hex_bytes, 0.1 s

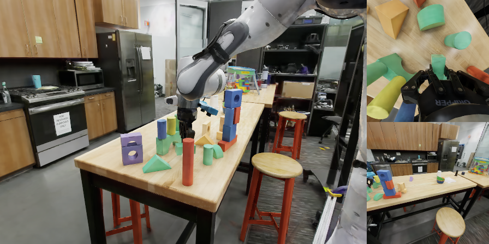R 13 340 758, -2 100 1, 27 1 -96, 37. Camera 399, 0 30 95, 100 -1 0

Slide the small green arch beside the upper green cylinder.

8007FF81D80B7F8808FFF
